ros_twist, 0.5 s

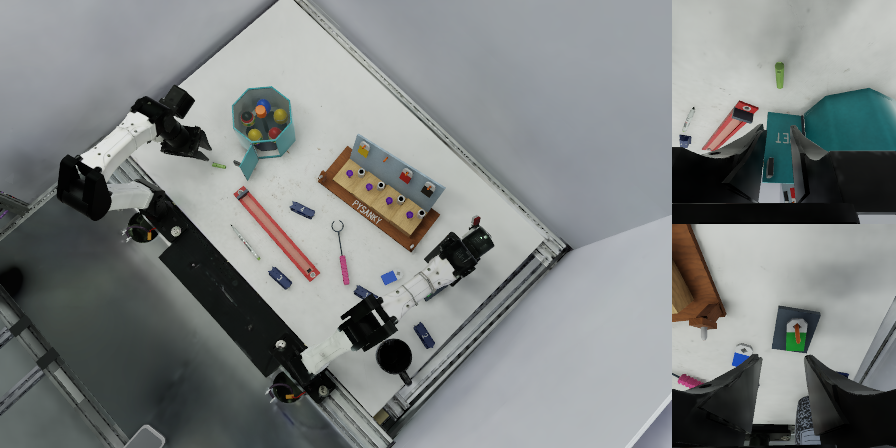R 447 -378 101, 21 1 -98, 0 -100 -1, 44. L 208 308 103, 7 -12 -99, 84 55 0, 27. Camera 116 -321 1487, 15 16 -98, 72 -70 0

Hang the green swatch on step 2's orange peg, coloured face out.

right_twist: {linear: {x: -0.008, y: -0.020, z: -0.024}, angular: {x: -0.02, y: 0.11, z: -0.01}}
right_gripper: {position: 0.044}
left_twist: {linear: {x: 0.000, y: 0.000, z: 0.000}, angular: {x: 0.00, y: 0.00, z: 0.00}}
left_gripper: {position: 0.027}
